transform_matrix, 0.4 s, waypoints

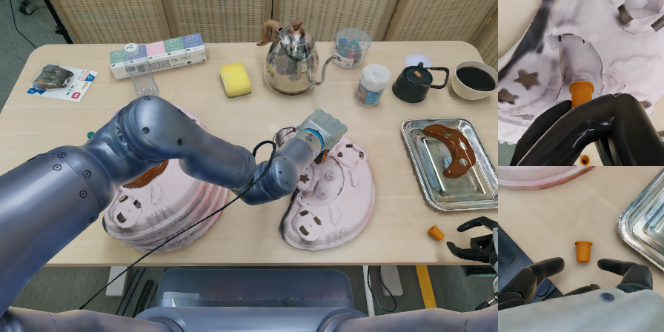R 231 -408 47, 49 49 -72, 71 -71 0, 37, tips 1 96 117, -10 125 142, -19 80 94, -33 81 77, -49 81 65. L 424 -157 54, -17 -26 -95, 79 -62 3, 16, tips 12 97 108, 35 114 136, 34 77 90, 45 78 69, 61 79 61. Camera 4 4 700, 52 1 -86, 1 -100 -1
right matrix: 0.510 0.707 0.490 0.231 0.510 -0.707 0.490 -0.408 0.693 0.000 -0.721 0.047; gripper: 0.037; thumb: 0.001 0.096 0.117; index: -0.010 0.125 0.142; middle: -0.019 0.080 0.094; ring: -0.033 0.081 0.077; little: -0.049 0.081 0.065
left matrix: 0.593 0.786 -0.174 0.424 0.742 -0.617 -0.261 -0.157 -0.313 0.026 -0.949 0.054; gripper: 0.016; thumb: 0.012 0.097 0.108; index: 0.035 0.114 0.136; middle: 0.034 0.077 0.090; ring: 0.045 0.078 0.069; little: 0.061 0.079 0.061

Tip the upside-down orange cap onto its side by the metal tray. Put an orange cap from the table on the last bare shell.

right matrix: 0.510 0.706 0.492 0.248 0.510 -0.708 0.488 -0.394 0.693 0.002 -0.721 0.020; gripper: 0.044; thumb: 0.002 0.096 0.116
left matrix: 0.593 0.786 -0.173 0.423 0.743 -0.617 -0.260 -0.158 -0.312 0.026 -0.950 0.054; gripper: 0.036; thumb: 0.014 0.095 0.113; index: 0.036 0.119 0.138
